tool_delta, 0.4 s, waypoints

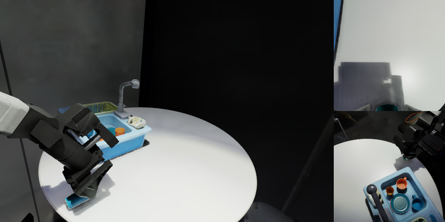R -176 397 347, 37 85 36, 69 0 -72, 60. Camera 431, 5 36 93, 99 -13 0

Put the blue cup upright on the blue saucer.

R483502496500450500500
